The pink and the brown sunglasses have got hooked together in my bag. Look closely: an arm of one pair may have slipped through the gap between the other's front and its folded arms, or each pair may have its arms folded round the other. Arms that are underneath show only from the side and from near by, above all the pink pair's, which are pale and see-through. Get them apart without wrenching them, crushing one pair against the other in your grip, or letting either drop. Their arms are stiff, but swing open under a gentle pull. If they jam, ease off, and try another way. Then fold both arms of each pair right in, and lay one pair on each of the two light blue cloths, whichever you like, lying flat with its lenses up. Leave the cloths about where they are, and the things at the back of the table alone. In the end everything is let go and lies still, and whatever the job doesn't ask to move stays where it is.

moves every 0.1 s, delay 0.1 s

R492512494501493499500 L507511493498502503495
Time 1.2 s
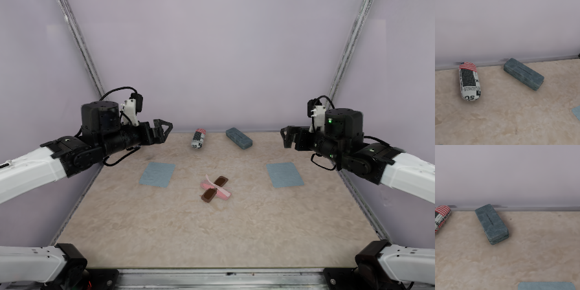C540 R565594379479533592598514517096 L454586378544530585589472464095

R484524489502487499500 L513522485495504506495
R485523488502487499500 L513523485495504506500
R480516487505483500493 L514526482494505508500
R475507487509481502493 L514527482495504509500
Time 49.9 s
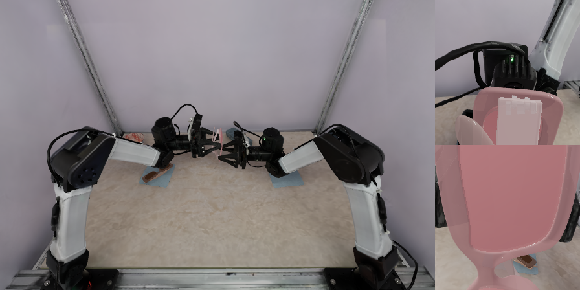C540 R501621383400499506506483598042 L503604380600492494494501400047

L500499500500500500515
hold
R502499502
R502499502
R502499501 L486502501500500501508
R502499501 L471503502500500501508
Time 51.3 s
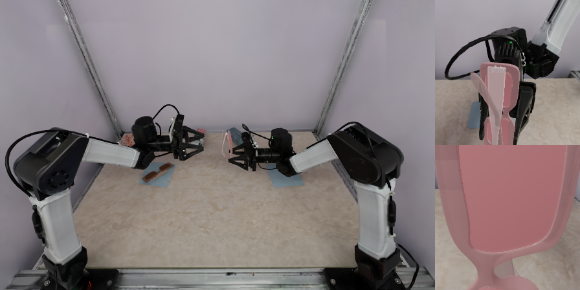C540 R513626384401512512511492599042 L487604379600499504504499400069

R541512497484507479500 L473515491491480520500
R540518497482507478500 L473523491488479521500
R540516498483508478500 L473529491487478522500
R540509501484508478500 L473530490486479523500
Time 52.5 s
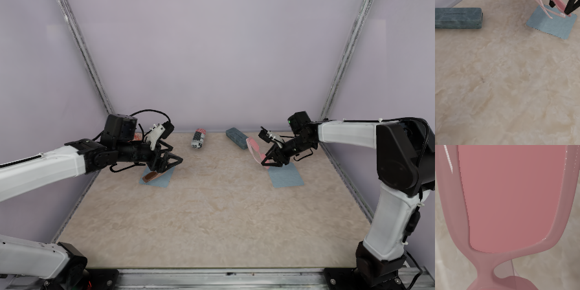C540 R549637387434573516543519588042 L464609367567555550560499420069

R543515496481509478500 L490502500497493504500
R543515494481509478500 L496500501498496502500
R543513494481509478500 L499496501
R543510494481509479500 L500495500
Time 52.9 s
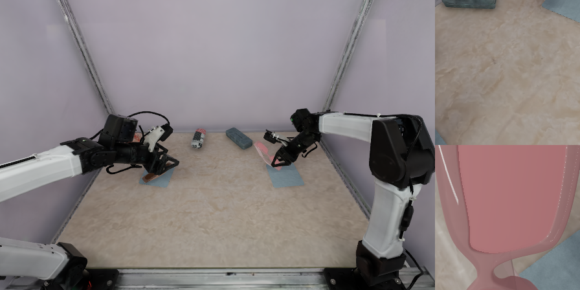C540 R559641388450586510554522581042 L462611367562559552564501423069

R545511495481509479500 L502494500
R547512494481510479500 L502495500
R545514492480511479500 L502497500
R541516492480512478500 L501498500
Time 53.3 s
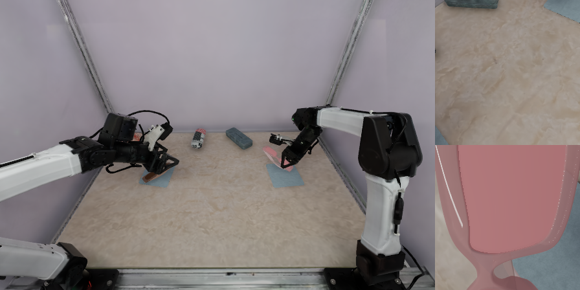C540 R571646389469595500564521574042 L462610367561559552565500424069

R531519491484509483500
R522522490488507489500
R514514490492505494500
R510513492495504497500
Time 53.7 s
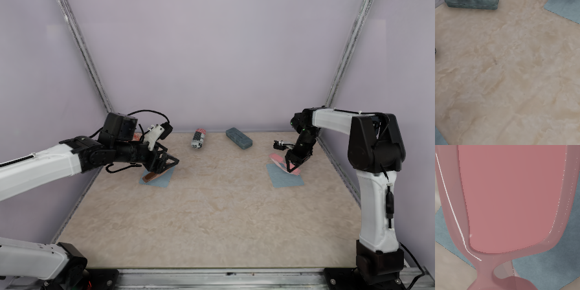C540 R579653389484598491572518567042 L462610367561559553565500424069

R506516493496503498500
R504520493496502499500
R503516494496502500500
R503514496497502500500
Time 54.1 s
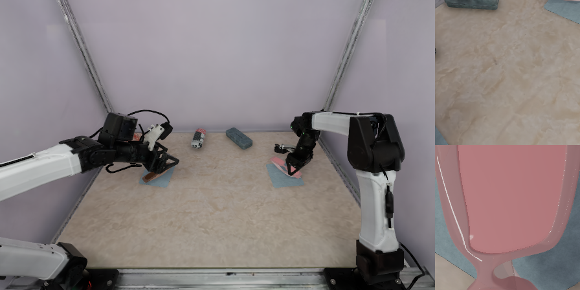C540 R580657388486598489573518566042 L462610367561559553565500424069

R502511496497502500500
R502511495497502500500
R502512494497502500500
R503513494496502500500
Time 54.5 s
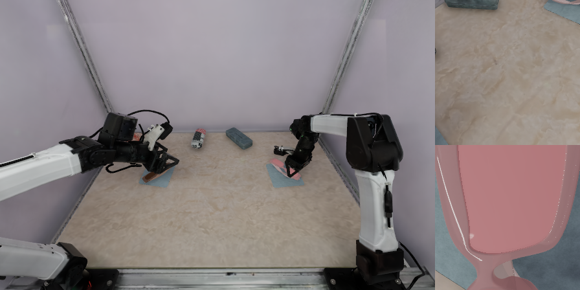C540 R580660389486598490573517566042 L462610367561559553565500424069

R503513494496502500500
R502509494496502500500
R502507494496502500500
R503504494496502500500
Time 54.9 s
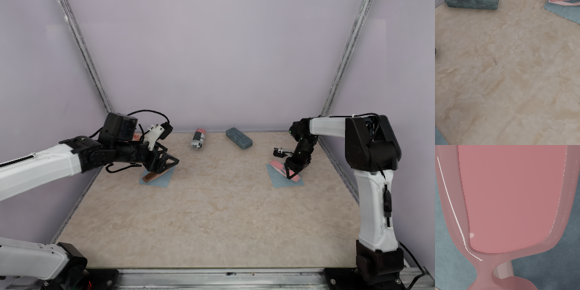C540 R580663389486598490573517566042 L462610367561559553565500424069

R503503493496502500500
R503503493496502500500
R503503493496502500500
R502503493496502500500
R502503493496502500500
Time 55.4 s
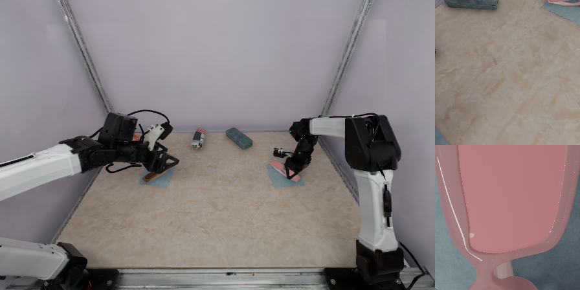C540 R580663389486598490573518566042 L462610367561559552565500424069

R501501494497502500500
R500500494
R500499496
R499499498
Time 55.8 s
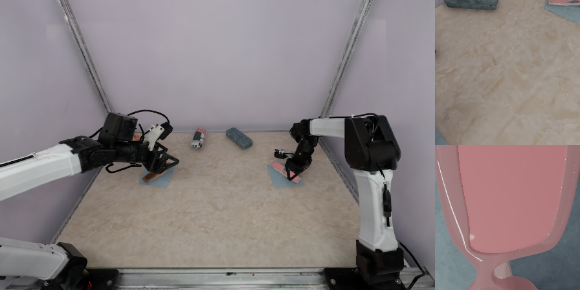C540 R581664388486598488574519564042 L462610367561559552565500424069

R499498499
R499498500
R499498501
R499498501
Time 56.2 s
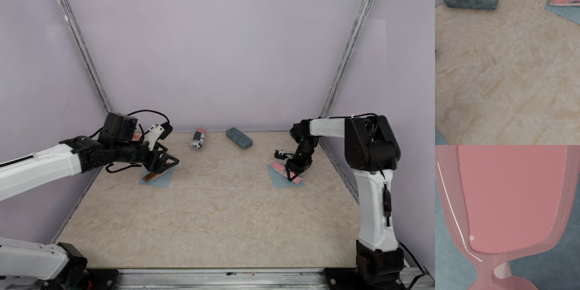C540 R581664387486598487575519564042 L462610367561559552565500424069

R499498501
R499498501
R499499501
R499499501
R499499501
R499499501
R499499501
R499499501
R499498501
R499499501
R499499501501499500514
R499499501501499500510
R500498502501500500507
R499498502
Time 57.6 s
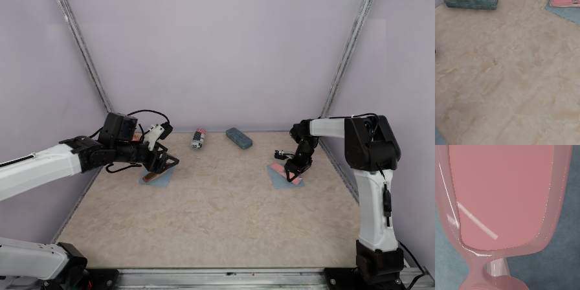C540 R581664387486598486575520564053 L462610367561559552565500424069

R499498502
R499498502
R500498502
R502485504501500500508
R504472505501500500508
R506452507501500500506
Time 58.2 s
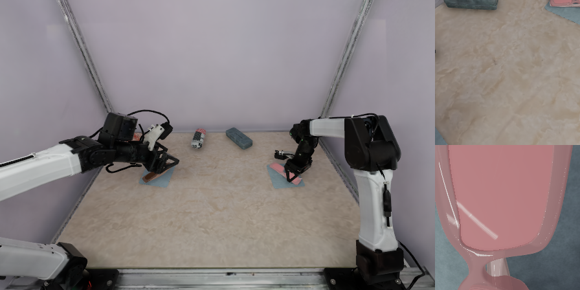C540 R581663387486598486575520564060 L462610367561559552565500424069

R509435510
R511425508
R513422502
R510445494497498500500
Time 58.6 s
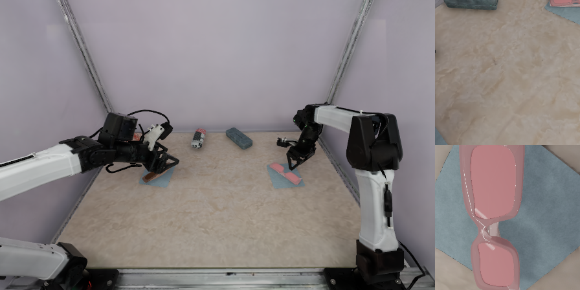C540 R582648393485598491575517563060 L462610367561559552565500424069

R508469488495498500500
R505492485493498499500
R503498488494498499500
R503498494497498500500
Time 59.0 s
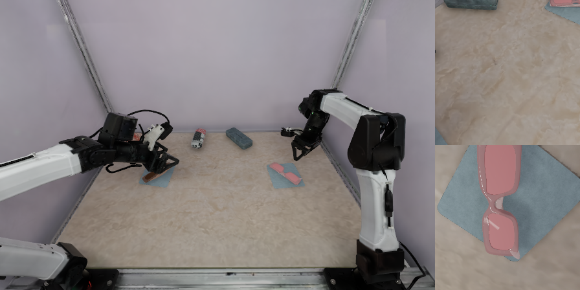C540 R584637392485598490575518563060 L462610367561559552565500424069

R502498497
R502498499
R502499501
R501499502
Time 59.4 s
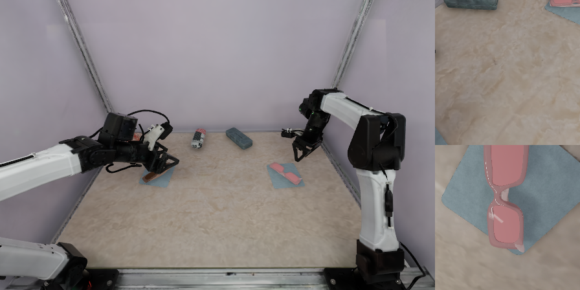C540 R584637390485598487574520564060 L462610367561559552565500424069

R501501502
R500501501
R500502501
R500503501
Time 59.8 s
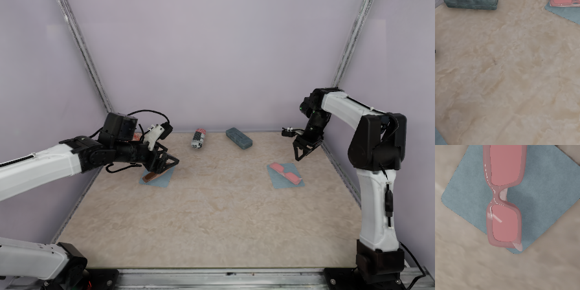C540 R584636391485598488574519565060 L462610367561559552565500424069

R500503501
R500503501
R500503500
R500503500
R500502500
R500502500
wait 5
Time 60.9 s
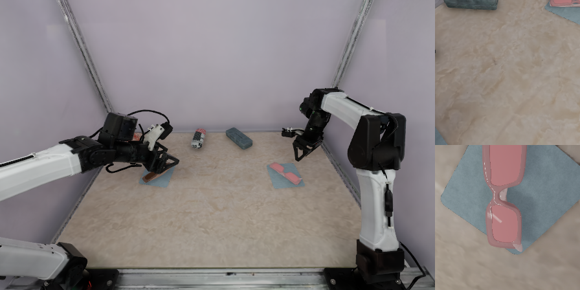C540 R584636391485598487574520564060 L462610367561559552565500424069

hold
hold
hold
hold
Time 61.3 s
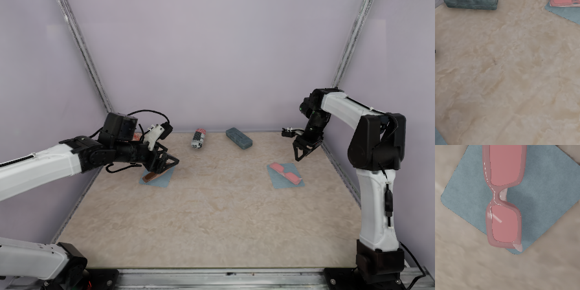C540 R584636391485598487574520564060 L462610367561559552565500424069

done
